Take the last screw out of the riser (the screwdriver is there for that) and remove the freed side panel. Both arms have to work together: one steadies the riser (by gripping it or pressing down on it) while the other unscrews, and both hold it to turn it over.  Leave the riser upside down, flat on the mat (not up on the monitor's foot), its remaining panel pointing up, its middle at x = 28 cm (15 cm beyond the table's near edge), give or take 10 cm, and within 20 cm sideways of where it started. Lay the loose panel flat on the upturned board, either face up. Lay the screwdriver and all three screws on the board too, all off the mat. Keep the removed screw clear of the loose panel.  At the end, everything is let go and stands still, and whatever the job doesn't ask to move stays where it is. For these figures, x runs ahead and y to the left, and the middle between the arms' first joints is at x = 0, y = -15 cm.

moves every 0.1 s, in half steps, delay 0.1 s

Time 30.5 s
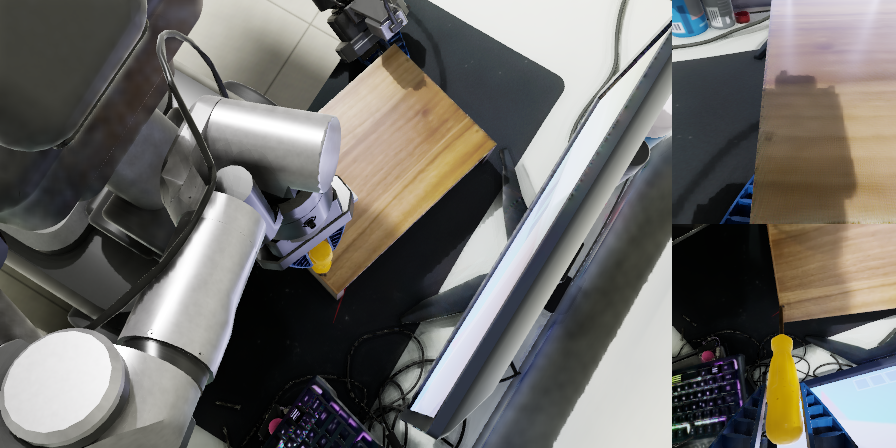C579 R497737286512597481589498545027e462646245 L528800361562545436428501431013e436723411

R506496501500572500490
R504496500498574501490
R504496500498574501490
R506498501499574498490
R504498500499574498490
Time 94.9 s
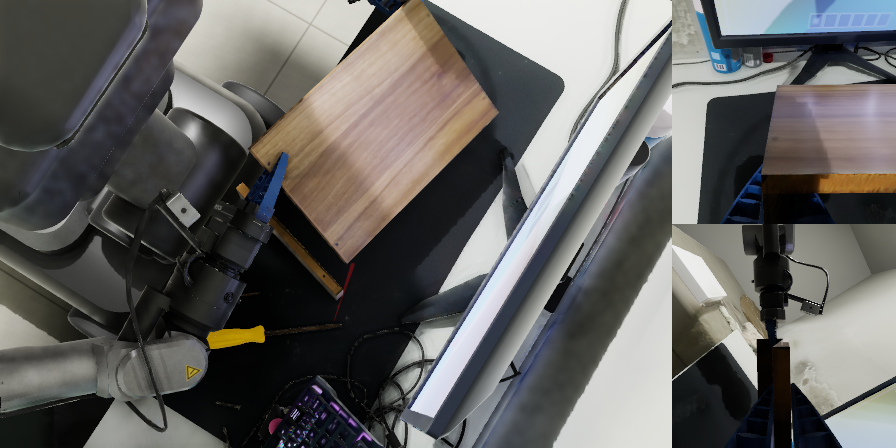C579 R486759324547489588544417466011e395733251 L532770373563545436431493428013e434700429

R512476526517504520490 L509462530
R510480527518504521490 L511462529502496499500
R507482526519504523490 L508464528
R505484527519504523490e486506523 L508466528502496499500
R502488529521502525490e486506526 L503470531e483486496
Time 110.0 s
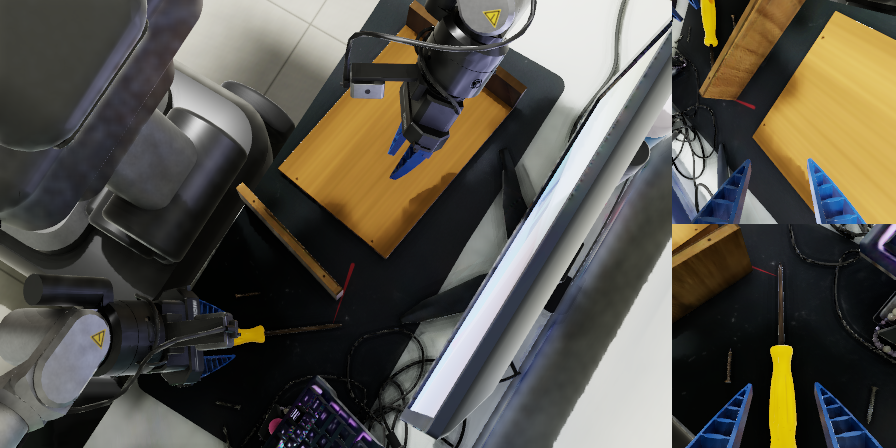C579 R465790265557582507512500401049e400694214 L514778319455581463517549586043e525683394

L420508442524570482500e535520376
L419512440528564477500e522520356
L412508433528556470500
L414510436529548463500
L423508442521538463500
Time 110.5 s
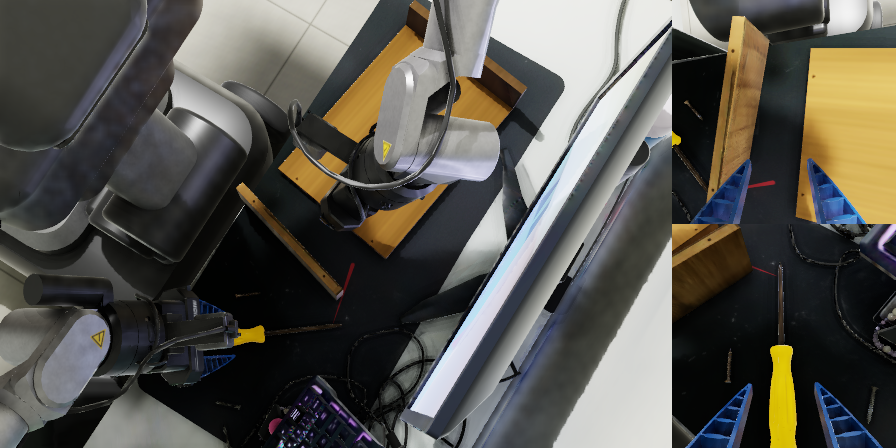C579 R465790265557582507512500401049e400694214 L495781305466594504562519576043e529685364

L436508451517526463500
L461504473511516476500e464502414
L480502484504508488500e480502458
L498502494
hold
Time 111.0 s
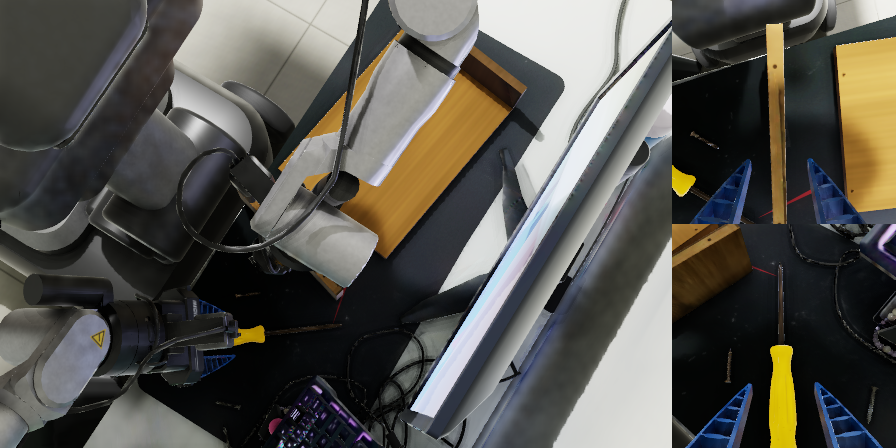C579 R465790265557582507512500401049e400694214 L486782298485598515573500568043e523684340

hold
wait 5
R498504501 L500502500
R497508499 L500506500
R496522500 L497516502
R495534503497500499500 L495526503
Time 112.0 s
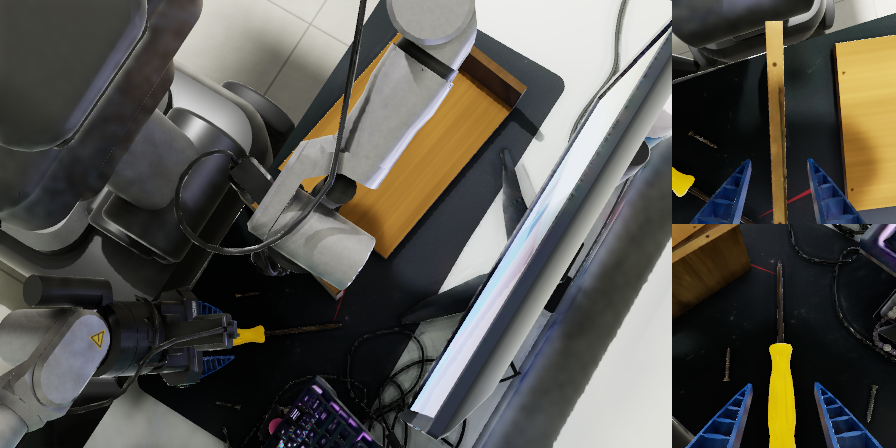C579 R465792265557582507512500401049e400696214 L486784298486598516573499568043e522685339

R493538504 L493534504
R493538504e488530515 L494538506498500501500
R497532502e489524512 L493534507
R498526501 L493528507
R501516502 L494518502
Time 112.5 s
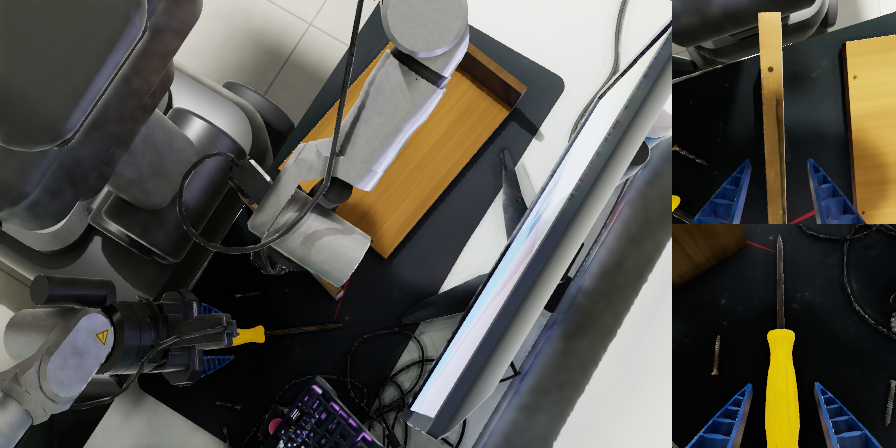C579 R464800265557582506512499401049e399701217 L485792300486598515573500568043e521689339

R501510502 L496510500
R504504502 L497504499
hold
hold
hold
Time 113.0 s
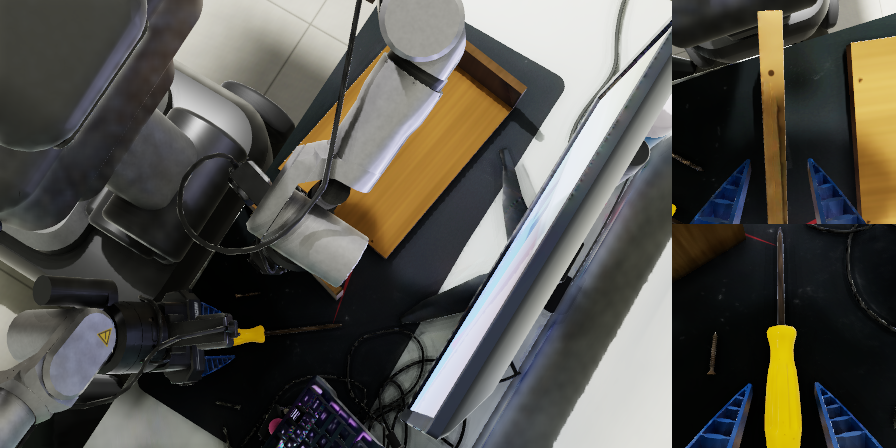C579 R464802266557582506512499401049e399702217 L485793300486598515573500569043e521691339

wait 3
R500500500500500500460 L500500500500500500460
R500500500500500500460 L500500500500500500460
R500500500500500500465 L500500500500500500470
R500500500500500500475 L500500500500500500488
R500500500500500500475 L500500500500500500487
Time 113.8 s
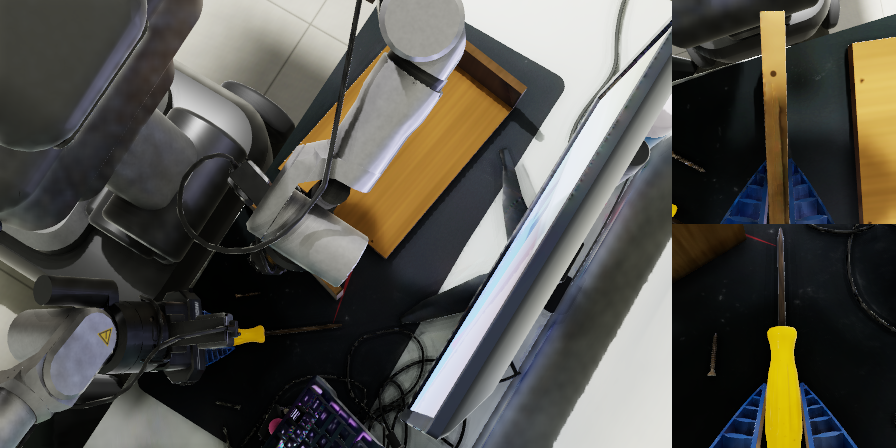C579 R464802266557582506512499401026e399702217 L485793300486598515573500569013e521690340

R500500500500500500475 L500500500500500500487
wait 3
L500498500
R500498500 L500484500
L500470500
R500492500 L504462500496496512490
R500488500 L507460503491494523490
R499484498 L513478509481488538490
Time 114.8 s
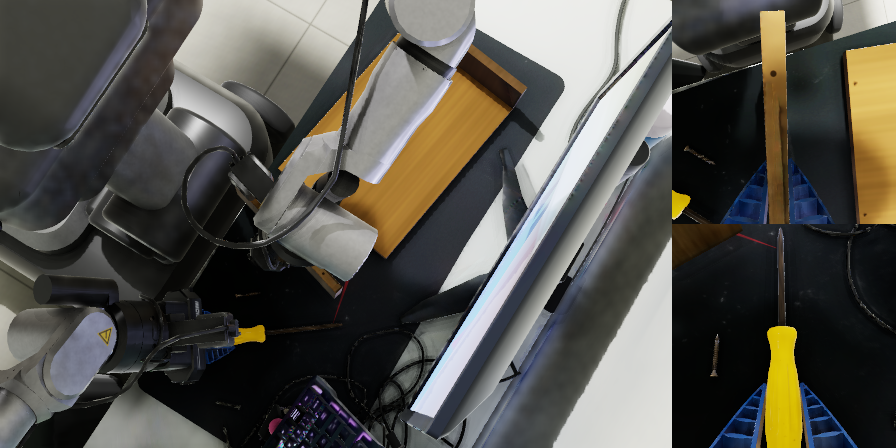C579 R464800266557582506512499401026e399702217 L485786300478597512572508569013e523690348

R499480498 L510492512473484550490
R499480498 L523504521466474550490
R499480498 L525504520461472546490e490558653
R500482500 L528508529457466537490
R504482502 L528508529454458532490
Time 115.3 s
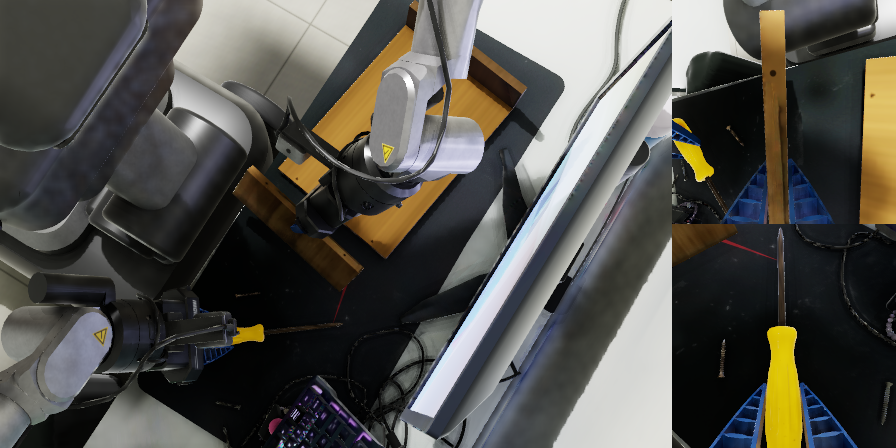C579 R464795266557582506512499401026e401700216 L490786305441573467542563565013e522699384

R524488523498490501490 L533510541457452522490
R544492539498482501490 L536512546460448516490
R565494558498476501490 L537512555465444508490
R574498564497472502490 L542512559470438505490
R582494573498470501490 L540510567478436502490
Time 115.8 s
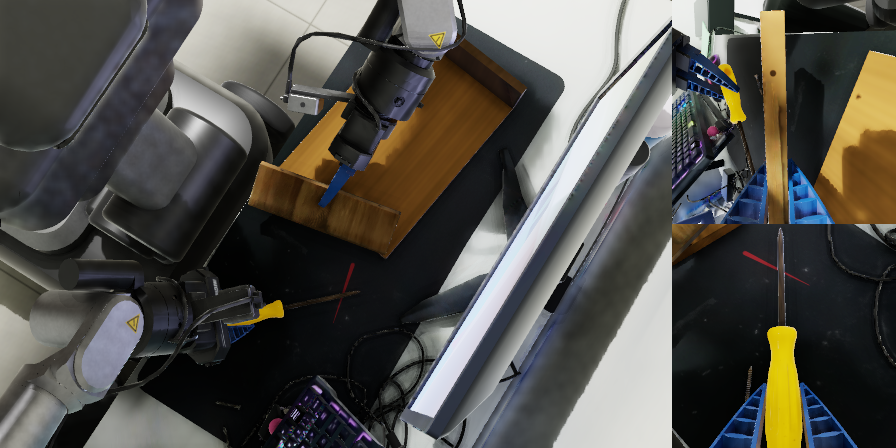C579 R475795277553584514528498404026e413702218 L499787315459550424511586550013e503707412

R581492572498470501490e593516526 L541512571484432501490e359522585
R579490576498470501490e590510533 L538508575488432500490e349516568
R579488576500474500490 L540504579491430501490
R577488577502472499490 L540500586497430502490
R574490576502470499490 L537498588499430503490
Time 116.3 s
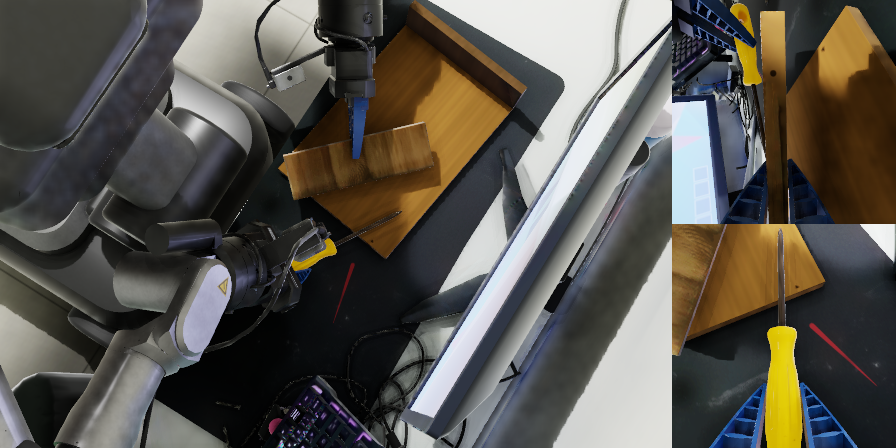C579 R493793297545585527552499414026e437703226 L510789334514542410484590540013e469711427

R572494575502470499490 L534496587503432501490
R573494577502470496490 L531496587504436502490
R569498575503472493490 L522502564501456502490
R564502571505472492490 L514510541501472502490e439512470
R546512549503480493490 L509518518500486500490e468518475
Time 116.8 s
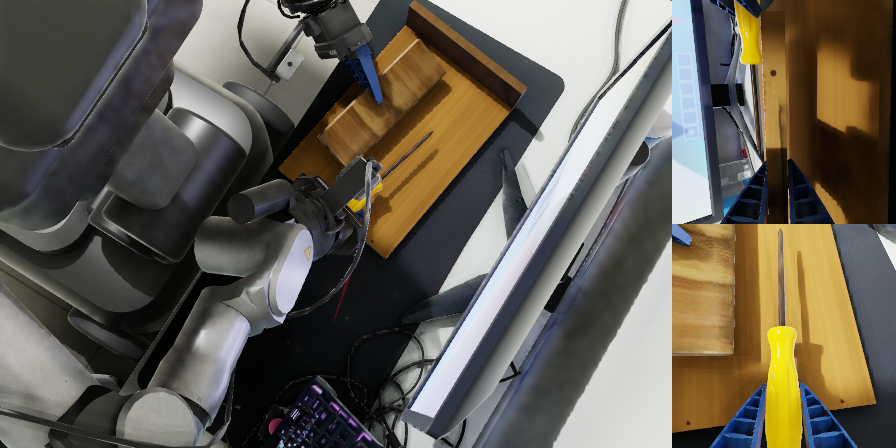C579 R510793317538583542573501432026e455700238 L517791352551544427466589530013e442710426

R531518530500488496490 L506520506
R511524514499494498490 L504512500
R505520504e488528508 L502504496
R499518498e483528499 L502502496
R497510502 L502500496
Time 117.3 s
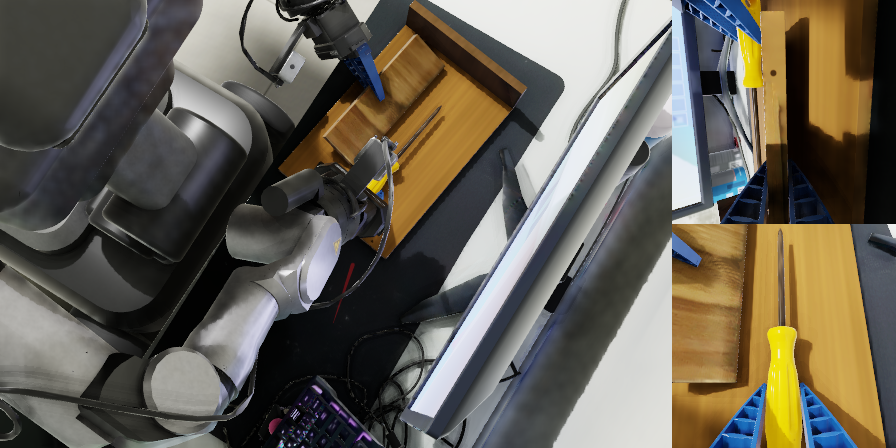C579 R514798320538582543577498436026e459702245 L517794353553544428466589530013e439713423

hold
hold
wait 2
R501500502500500500517 L500498500500500500515
R500500500500500500517 L500498500500500500515
R500500500500500500514 L500500500500500500512
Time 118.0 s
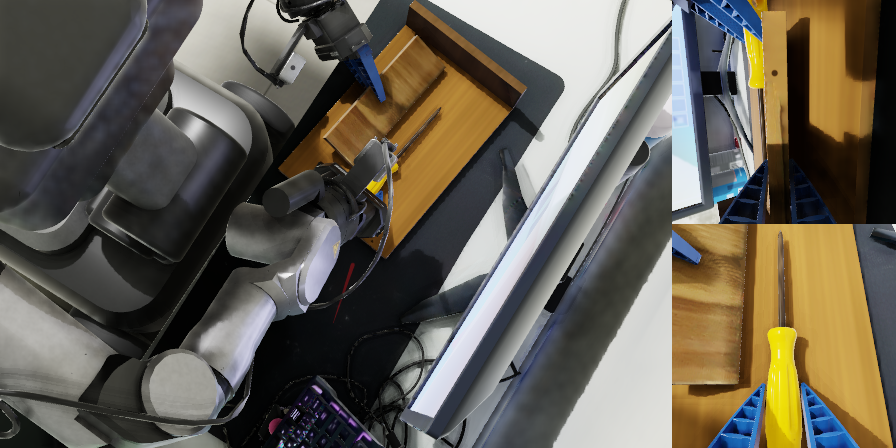C579 R514798321538582543576499435039e458703245 L517794352553544428466589529025e439713423

hold
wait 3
R500498500
R500496500 L498500501501500502500
R498478497 L489500509507500507500
R497462492501502502500 L482498516511500514500
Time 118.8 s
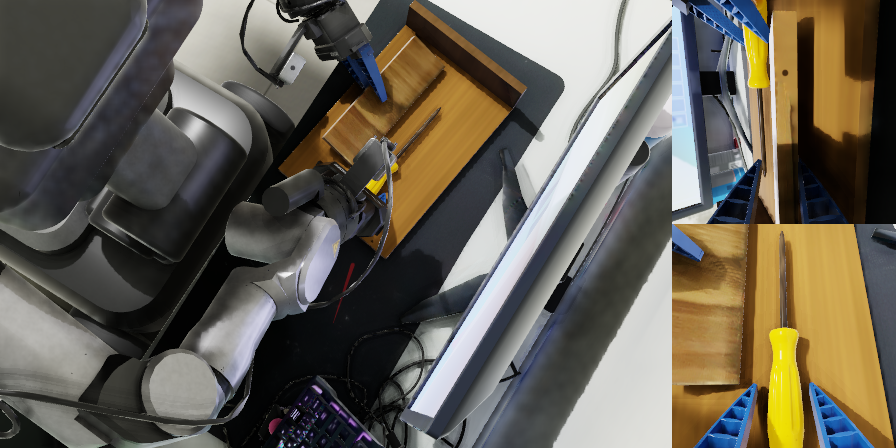C579 R513797321538582543576499436041e456703242 L517794353553547429464588531027e441710425

R479456471502514503500 L473498522515502519500
R461458449502522506500e451500438 L469498522518502521500
R428484427501532509500 L472486527516502518500
R413500415502538511500 L478474528511502514500
R394518416501540513500 L487462539507500507500
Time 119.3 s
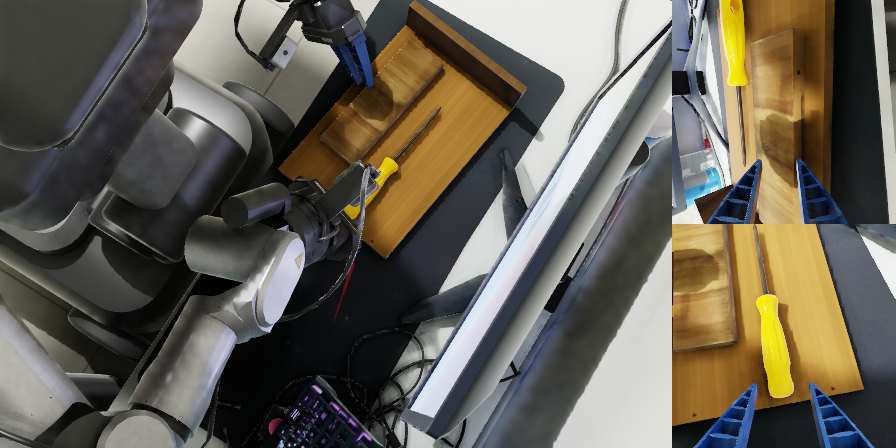C579 R499790303542584533557503418041e441704230 L510790361543564436450576543027e447694435

R396524419499542510500 L496446543
R387528427498542508500 L498440546
R383526427496542509500 L499438548
R387520437495540508500 L500444545
R396514445493540504500 L500448540
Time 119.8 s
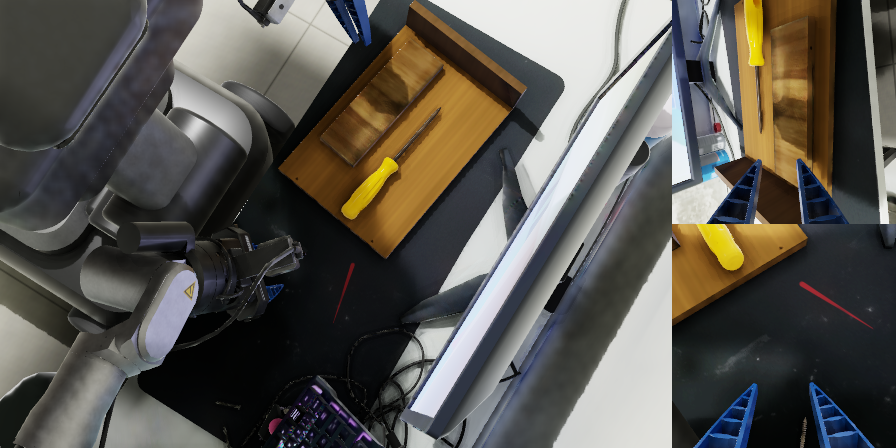C579 R475795285547587514525502403041e418709222 L510777371543564437450575543027e446680439

R429510470496526505500 L500466526
R455506488499512506500 L500484514
R485500495 L500492504
R494502499
R499500498
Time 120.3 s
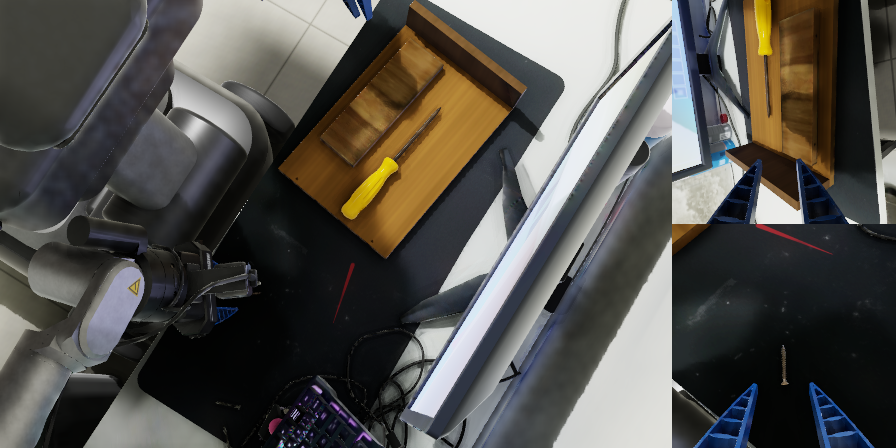C579 R465796281546589506513500401041e407711222 L510772375543565437450575543027e445673439

hold
R502502499500500500476
R506504501502500499476
R507506500500500500486
R507504500
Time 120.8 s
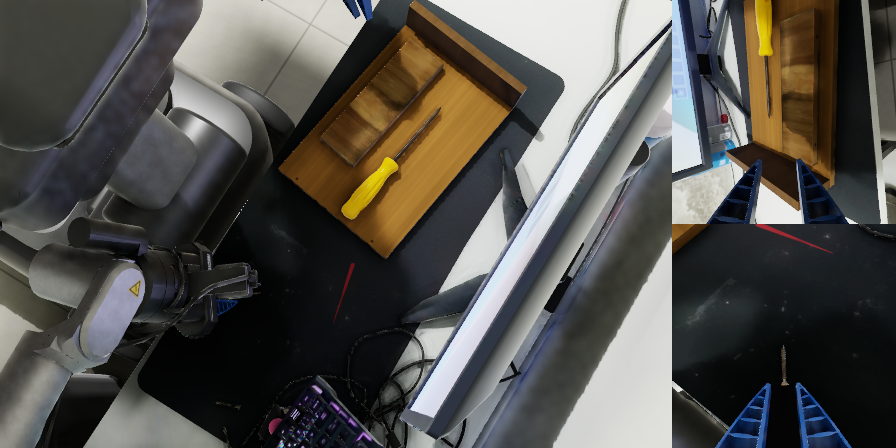C579 R465797281546589506513501401018e407711222 L510772375543565437450575543027e445673439

R508504502
R510506501
R510506501501498497500
R509502499
R506504498
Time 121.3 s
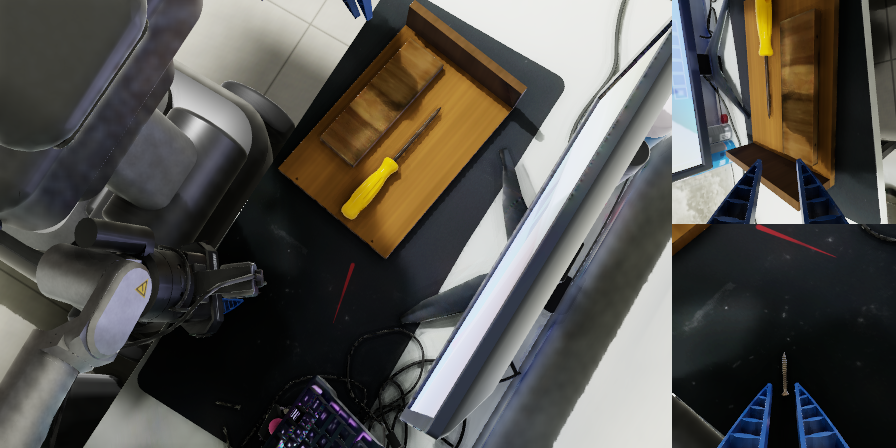C579 R467798281547588507513501401018e408712223 L510772375543565437450575543027e445673439

R506506498
R508506502
R508504502500498500500
R508504502
R510504501
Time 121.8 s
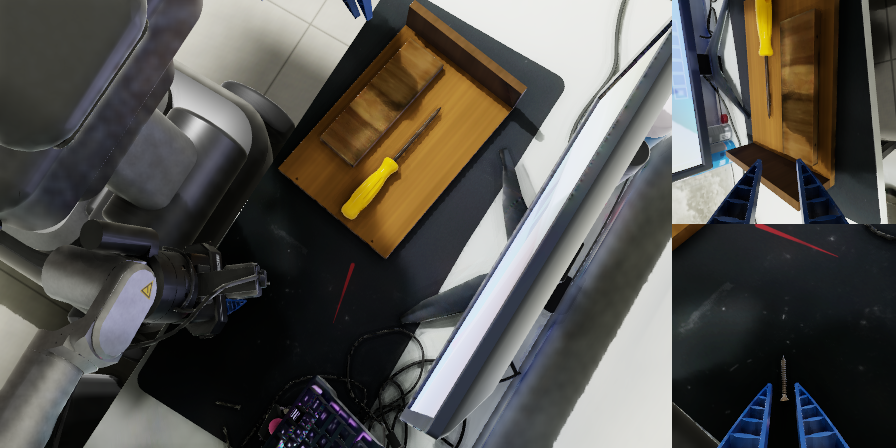C579 R468800281546588507514500401018e409712223 L510772375543565437450575543027e445673439

R510504501499498498500
R509502499
R507504500
R508506502
R509506504
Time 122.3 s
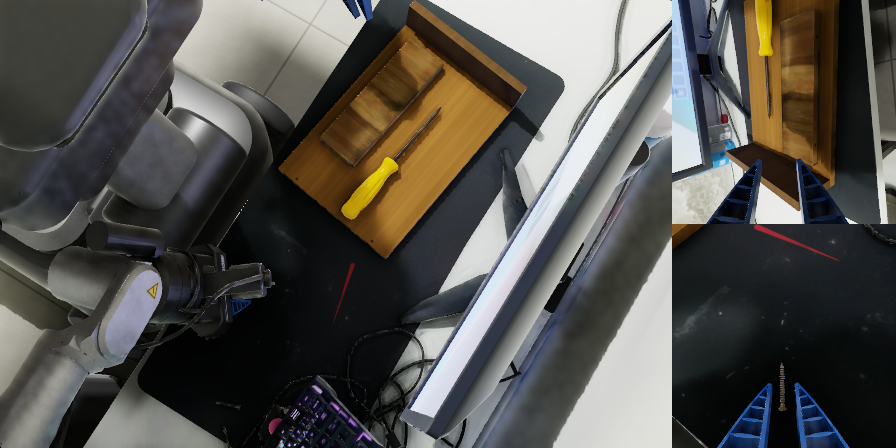C579 R470801281547588507515500401018e410713223 L510772375543565437450575543027e445673439

R508502502
R506502501
R504504500
R503504501
R503504501
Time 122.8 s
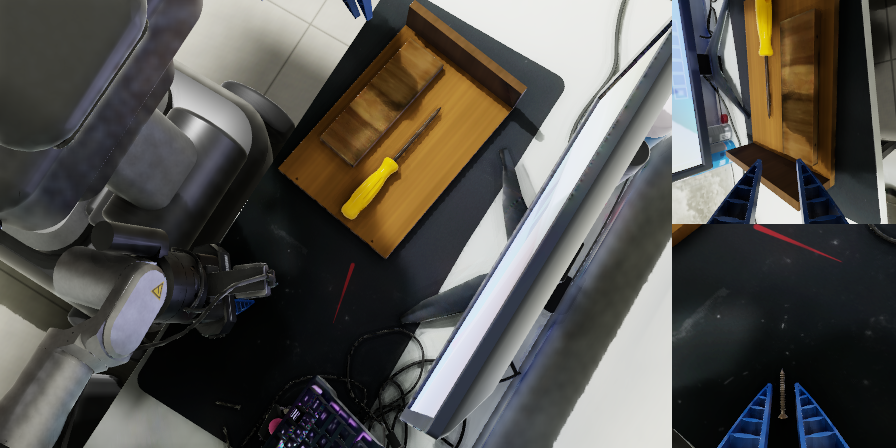C579 R471802281547588507515500401018e411714224 L510772375543565437450575543027e445673439

R501504502
R500500500
hold
hold
hold
R500500500500500500483
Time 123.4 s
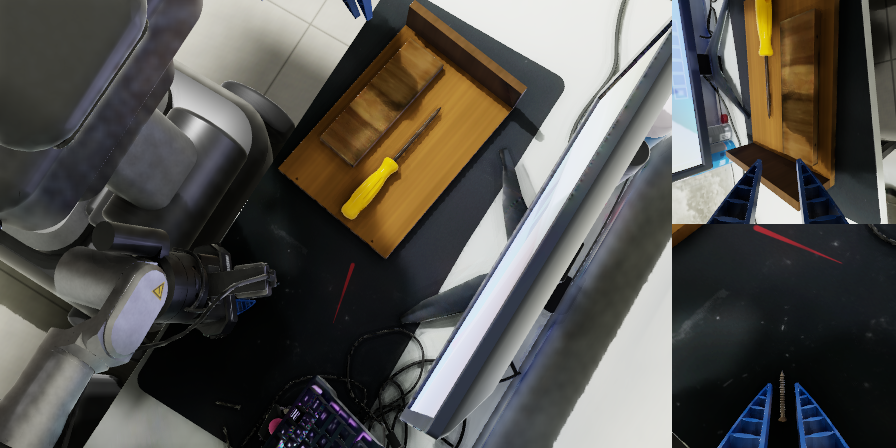C579 R471802281547588507515500401018e411714224 L510772375543565437450575543027e445673439

R500500500500500500483
R500500500500500500494
hold
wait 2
R503488501
R503478501
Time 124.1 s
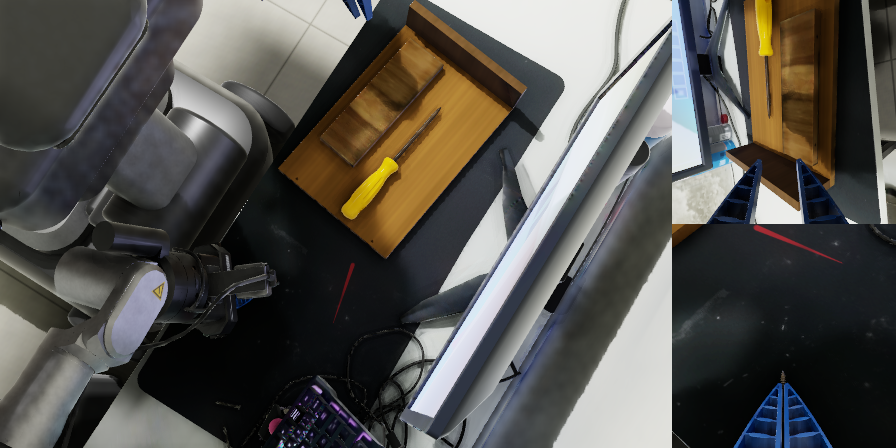C579 R471801282547588507515500401002e414713224 L510772375543565437450575543027e445673439

R527472509498492501499
R548474517498484504499
R590478533500474504499
R612488542500468507499
R630484548499462503499
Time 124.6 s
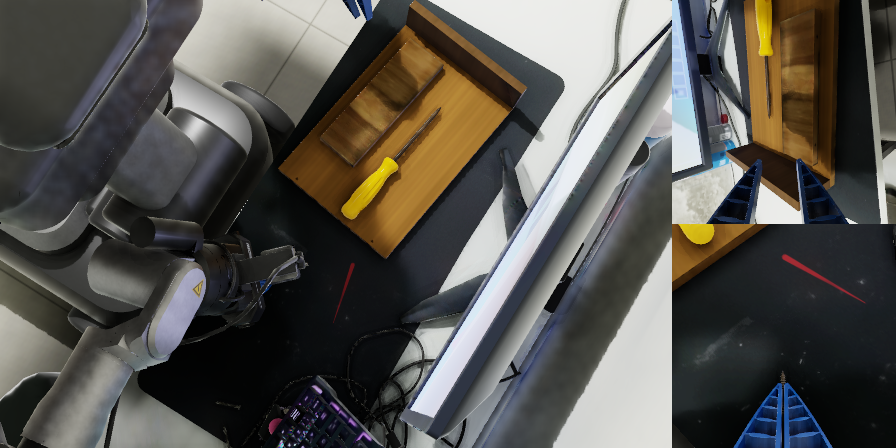C579 R483798288538591515532502405002e427709226 L510772375543565437450575543027e445673439

R629482551501460502499
R622480550502458496499
R611480552502456492499
R590488549501458490499
R579492547501462487499
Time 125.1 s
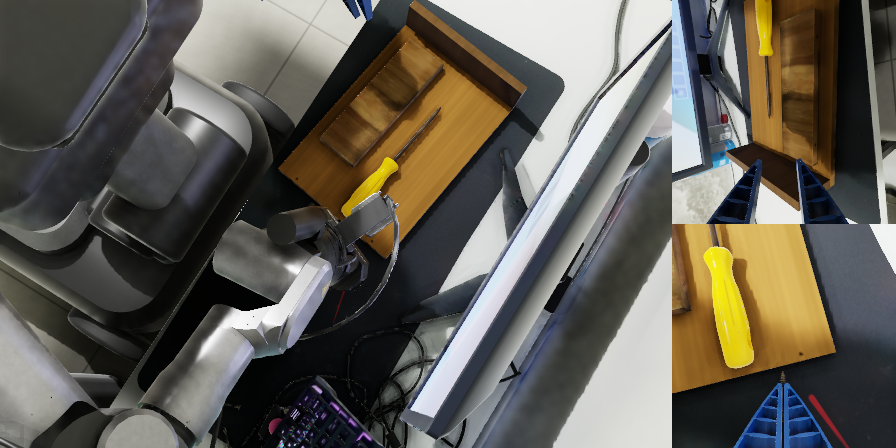C579 R511795302531590531566503425002e452701235 L510772375543565437450575543027e445673439

R552504533501474490499
R532512520500484493499
R511520510501492497499
R504520502
R498516501
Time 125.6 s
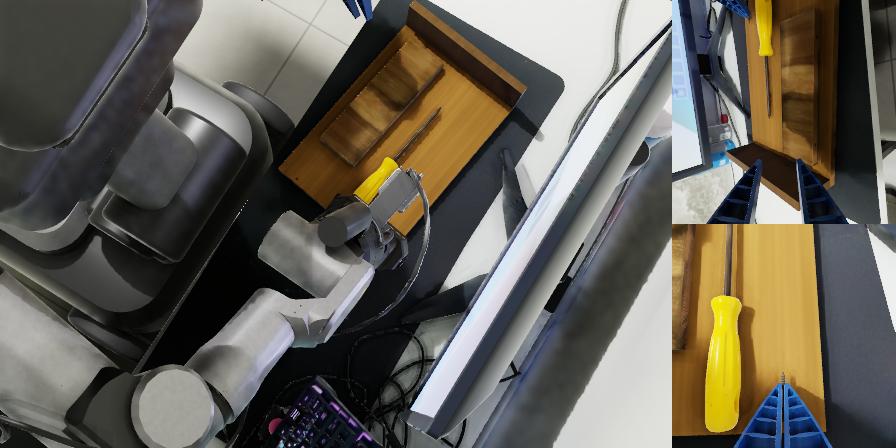C579 R518798307531588536576500435002e458700242 L510772375543565437450575543027e445673439

R499510503
R499504503
hold
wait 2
R499500503500500500519
R499500503500500500519
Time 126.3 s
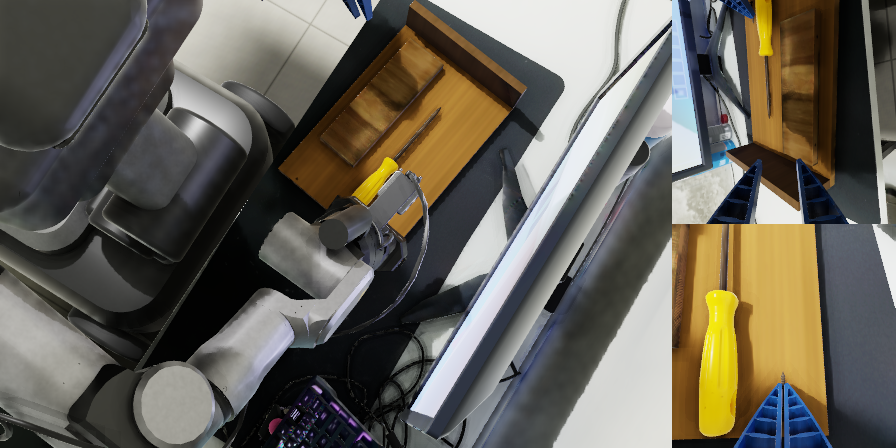C579 R518799307531588536576500435006e458701243 L510772375543565437450575543027e445673439

R499500503500500500513
hold
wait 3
R500498500
R500496500
R500484496499502503500
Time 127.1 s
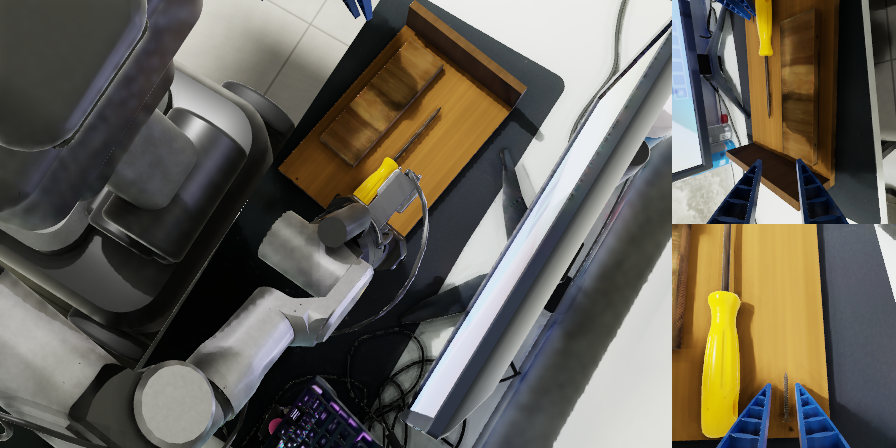C579 R518799308531588536576500435019e458701242 L510772375543565437450575543027e445673439

R497472492499506503500
R486474471499522510500
R471482454498538520500
R460494438496552524500
R453502430496560527500
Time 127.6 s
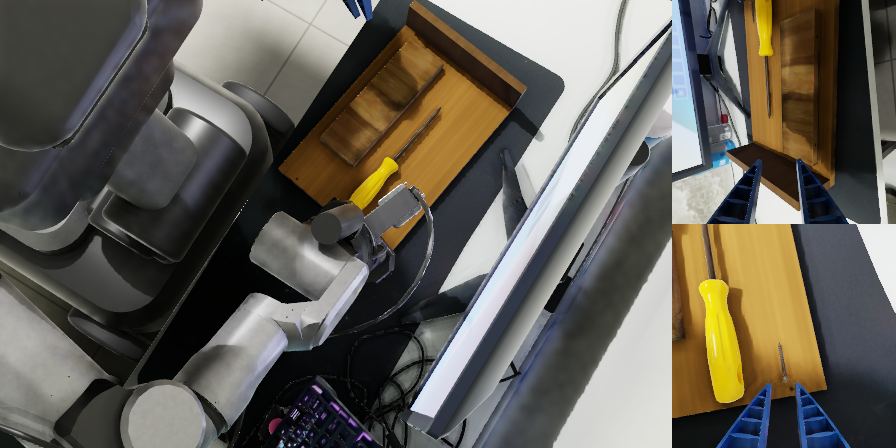C579 R512794299527593527555508417019e455698238 L510772375543565437450575543027e445673439

R444508427494562525500
R446504426493564523500
R441504426493564519500
R443504425490566514500
R438506425488566510500e456518476
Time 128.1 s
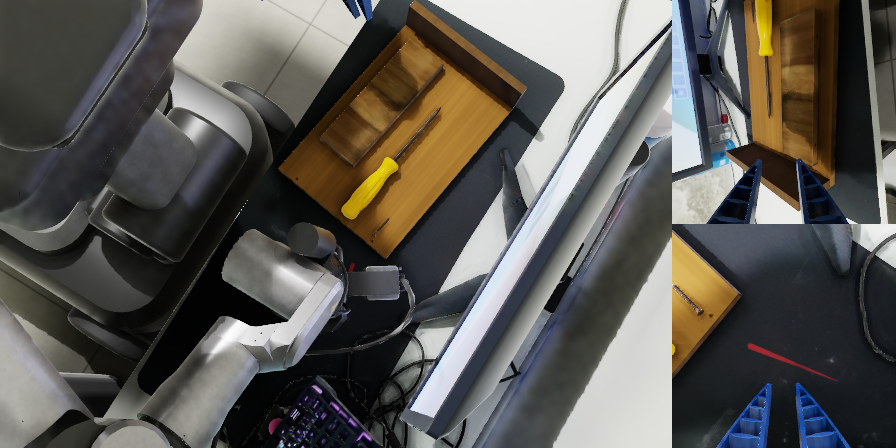C579 R496796278518598504488506401019e446700230 L510772375543565437450575543027e445673439

R438504425486566509500e454520477
R433504424486568504500
R435504420484566501500
R431502421481564496500
R432500420480566491500
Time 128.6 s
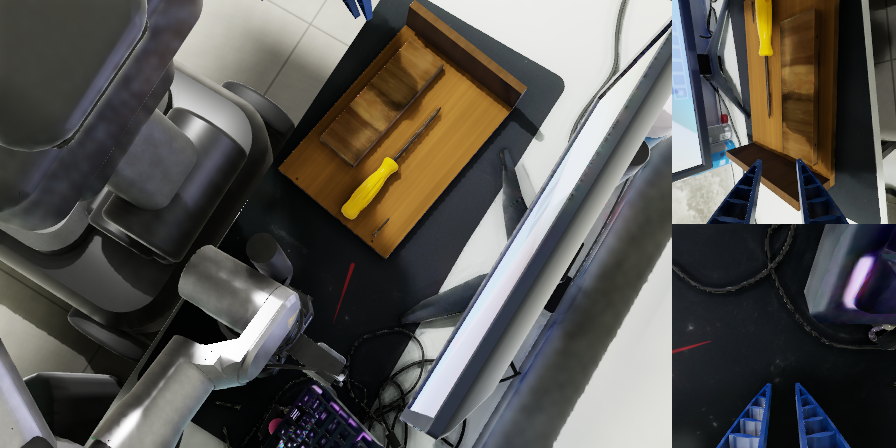C579 R481797259513597481436494424019e436703225 L510772375543565437450575543027e445673439

R427502423480564487500
R427500418479562482500
R429500429482554483500e429520488
R434498433482548483500e434518492
R454500461490532488500
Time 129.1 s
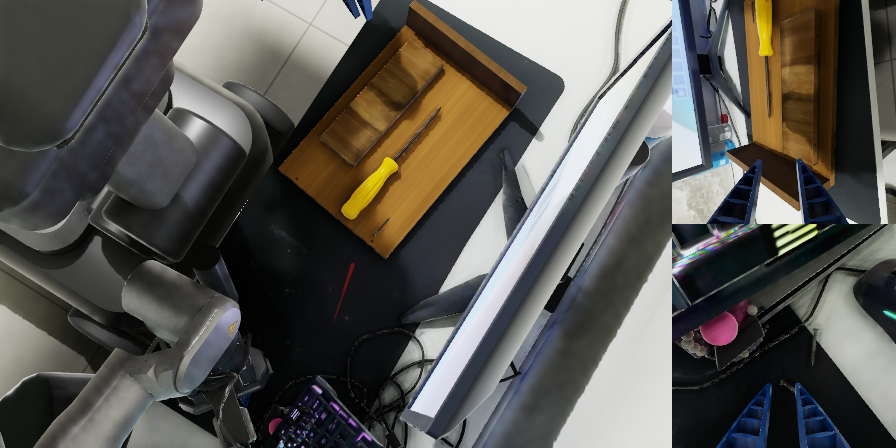C579 R464796238512589456404499472019e422707221 L510772375543565437450575543027e445673439

R473500479495514496500
R491500489497506499500
R498500494
hold
hold
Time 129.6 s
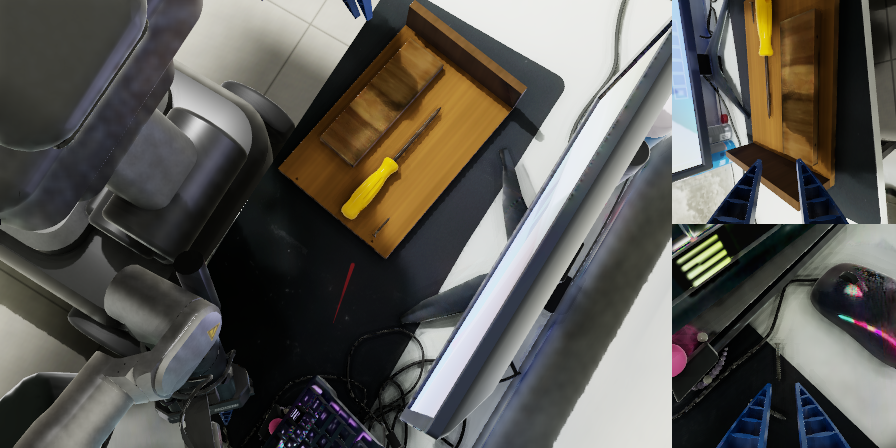C579 R462796237511588454403499476019e418708221 L510772375543565437450575543027e445673439

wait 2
R501502497
R501504494
R503506493
R503508493499498498500
R503508493
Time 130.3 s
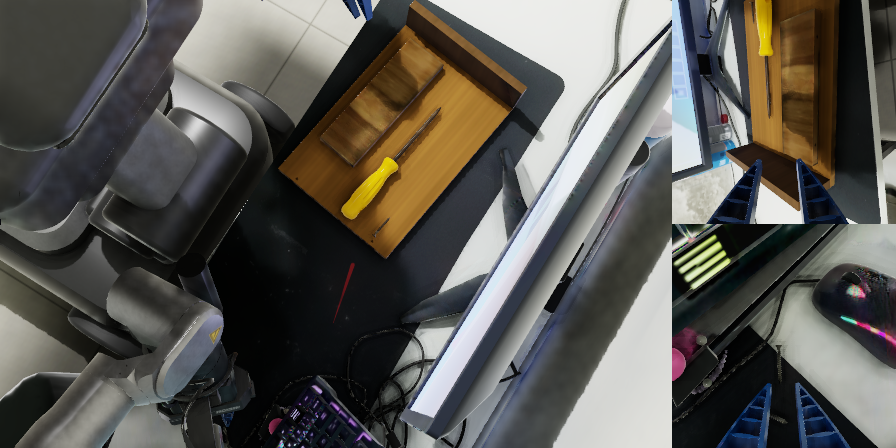C579 R463797236512588454403500476019e418708221 L510772375543565437450575543027e445673439

R498508494
R500508493
R500508493
R498508494e504492495
R498508494e506490494
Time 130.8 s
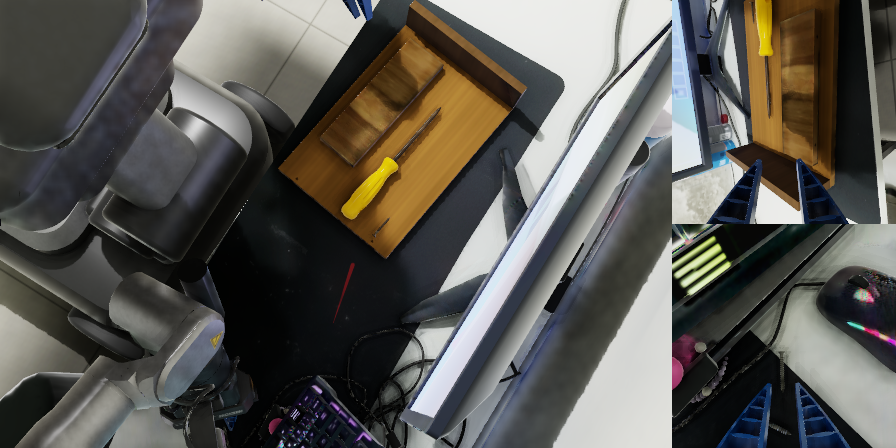C579 R463799234512588454403500476019e418708221 L510772375543565437450575543027e445673439

R504506491500498500500
R504504491
R502504492
R502506492
R502508492
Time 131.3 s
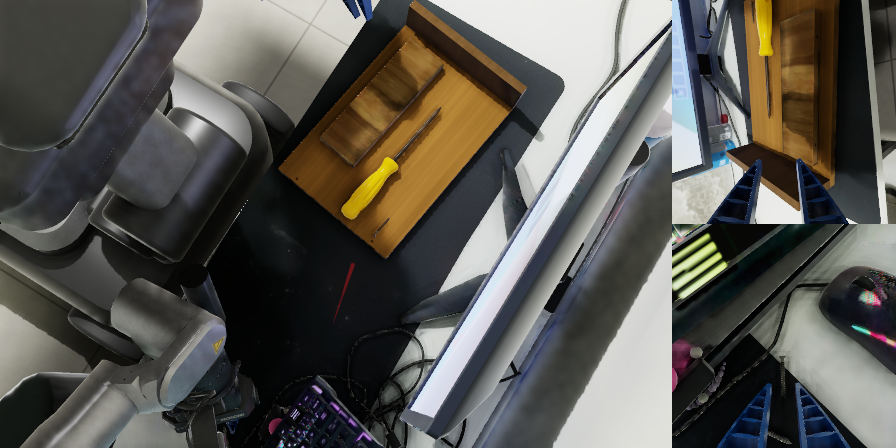C579 R464800233512588454403500475019e419707221 L510772375543565437450575543027e445673439

R501508494500498500500
R501506497
R498506497
R496506498
R497506499
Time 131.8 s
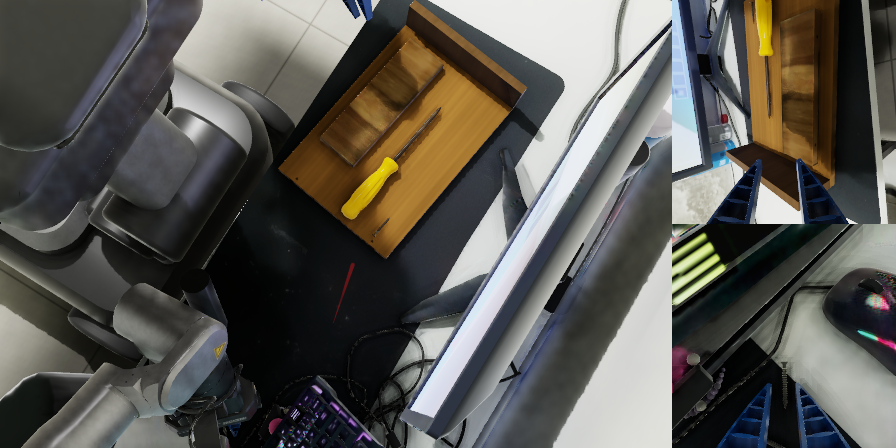C579 R464802232512588454403501475019e419707221 L510772375543565437450575543027e445673439

R498506501
R498506501
R498506501
R500500500
hold
R500498500
hold
